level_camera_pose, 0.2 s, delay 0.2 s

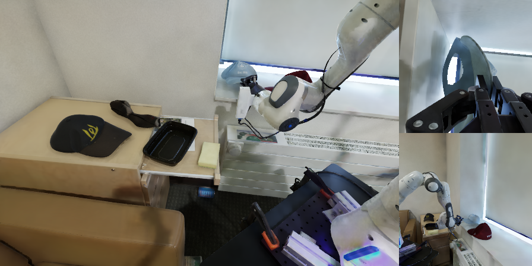R 229 371 837, -27 2 96, -4 -100 1, 9. Camera 506, 4 64 77, 100 -7 0
R557593459473502596496400501009

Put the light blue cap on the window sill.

R557600462472503596494400502000
